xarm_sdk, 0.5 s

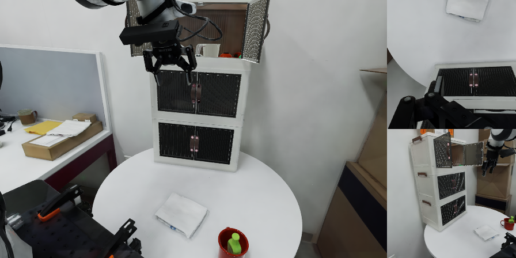R 476 -48 514, 31 -6 -95, -20 97 -13, 87. Camera 9 -373 618, 80 44 -40, 50 -87 4
arm.set_servo_cartesian([475.7, -47.7, 513.8, -172.3, 16.5, -166.3])
arm.set_gripper_position(850)

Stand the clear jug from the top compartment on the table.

arm.set_servo_cartesian([641.6, -17.7, 562.7, -167.6, 35.8, -172.5])
